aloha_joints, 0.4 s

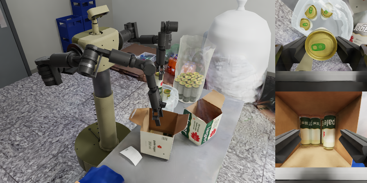R joints 12 97 131 39 -54 58 20, 586 -145 224, 30 -3 -95, 30 -95 12, 76. L joints -11 89 -20 -63 90 -110 72, 408 158 316, 3 -4 -100, 69 -72 5, 54. Camera 935 -886 982, -46 68 -56, 83 56 0
[-0.198, 1.552, -0.352, -1.095, 1.562, -1.922, 1.264, 0.70, 0.207, 1.700, 2.293, 0.689, -0.945, 1.021, 0.352, 0.98]

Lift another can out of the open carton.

[-0.198, 1.552, -0.352, -1.095, 1.562, -1.922, 1.264, 0.53, 0.177, 1.727, 2.255, 0.682, -0.967, 0.991, 0.387, 1.00]
